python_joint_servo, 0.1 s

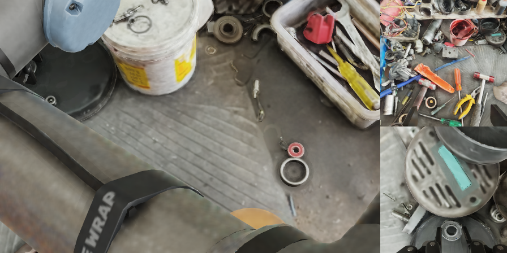R joints -56 -137 -68 -66 90 -29, 707 15 26, -1 0 -100, 89 -45 -1, 27. L joints -44 -52 -110 -87 69 41, 372 359 427, 49 -1 -87, 0 -100 1, 88. Camera 283 -62 771, 37 -10 -92, -28 -96 -1
right.servo_j([-0.972, -2.389, -1.188, -1.144, 1.574, -0.509])
right.gripper.move(0.027)
left.servo_j([-0.770, -0.916, -1.920, -1.511, 1.211, 0.717])
left.gripper.move(0.088)

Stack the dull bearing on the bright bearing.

right.servo_j([-0.921, -2.209, -1.409, -1.095, 1.571, -0.075])
right.gripper.move(0.000)
